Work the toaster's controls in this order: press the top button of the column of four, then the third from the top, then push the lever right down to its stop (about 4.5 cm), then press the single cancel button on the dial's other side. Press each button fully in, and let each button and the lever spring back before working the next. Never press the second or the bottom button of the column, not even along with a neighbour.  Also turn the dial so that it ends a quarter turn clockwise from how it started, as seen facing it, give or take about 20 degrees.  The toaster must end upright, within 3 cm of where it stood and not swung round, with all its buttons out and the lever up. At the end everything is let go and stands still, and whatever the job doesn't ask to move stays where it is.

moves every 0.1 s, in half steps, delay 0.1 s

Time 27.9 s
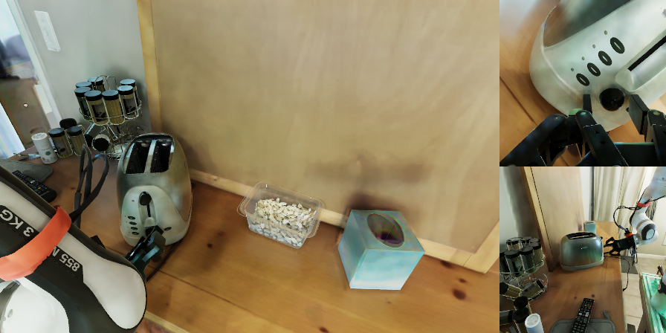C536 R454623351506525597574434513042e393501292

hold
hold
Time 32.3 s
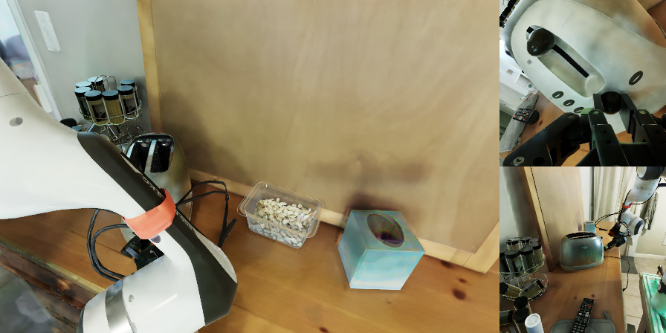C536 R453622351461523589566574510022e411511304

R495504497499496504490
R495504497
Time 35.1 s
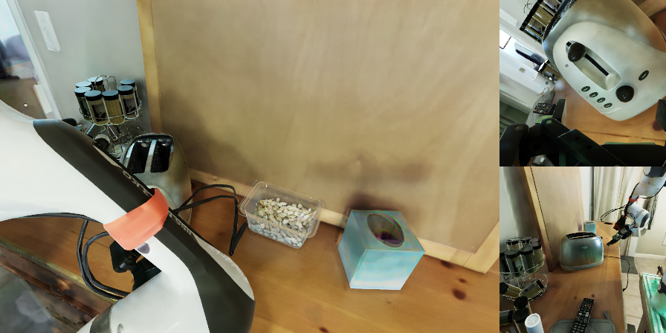C536 R457611338458522588564576511088e409509298

R506504501
R506504499
R506504499
R506504499
R504504501
R504504501
R504504501
R504504501
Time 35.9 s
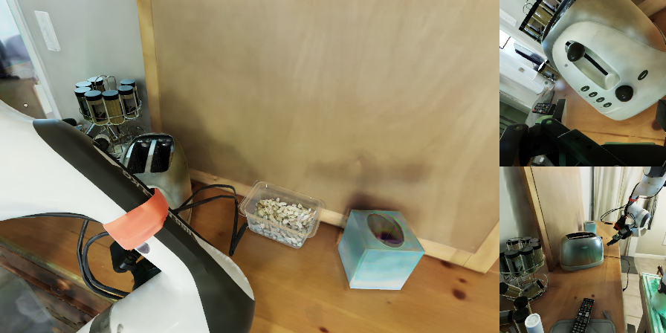C536 R457611338458522588564576511088e409509298

R504502501
R502502502
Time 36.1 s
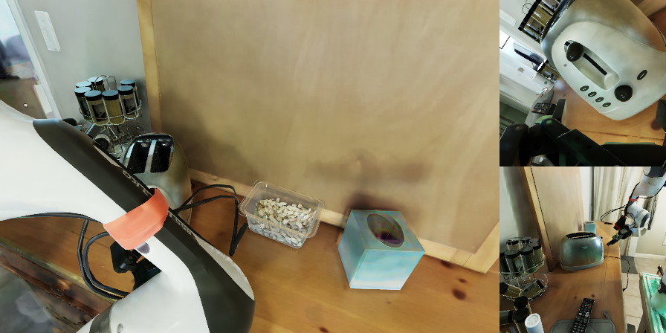C536 R457611338458522588564576511088e409509298

hold
hold
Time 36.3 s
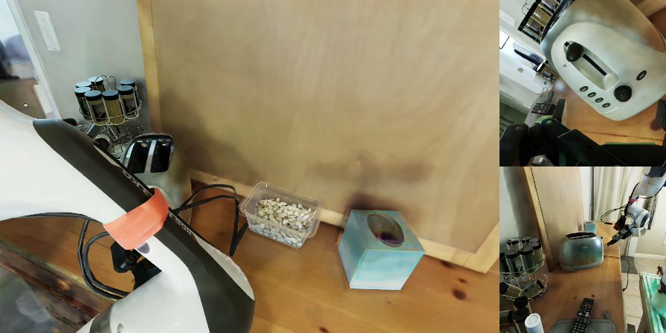C536 R458611338459522588564576511088e409509298

hold
hold
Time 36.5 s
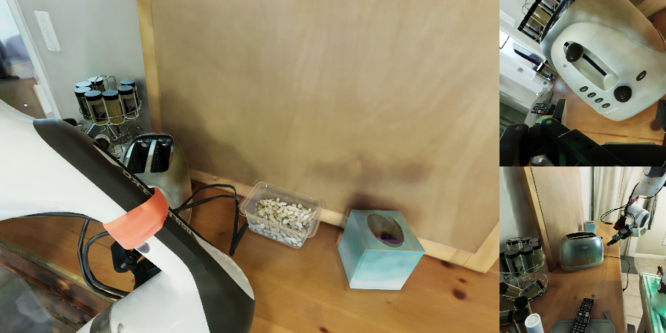C536 R458611338459522588564576511088e409509298

done
